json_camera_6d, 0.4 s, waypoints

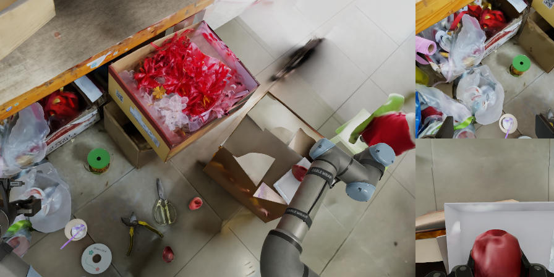R 465 169 1268, -26 39 88, -73 52 -44, 46. L -502 159 829, -27 -10 96, 96 0 27, 87. Camera 1525, 25 -39 -89
{"right": {"position": [0.465, 0.169, 1.268], "rotation": [0.636, 0.757, -0.148, -0.727, 0.525, -0.442], "gripper": 0.046}, "left": {"position": [-0.502, 0.159, 0.829], "rotation": [0.027, -0.995, -0.100, 0.962, -0.002, 0.272], "gripper": 0.087}}

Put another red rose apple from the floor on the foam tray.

{"right": {"position": [0.470, 0.174, 1.312], "rotation": [0.636, 0.757, -0.148, -0.727, 0.525, -0.443], "gripper": 0.005}, "left": {"position": [-0.502, 0.159, 0.829], "rotation": [0.027, -0.995, -0.100, 0.962, -0.002, 0.272], "gripper": 0.087}}
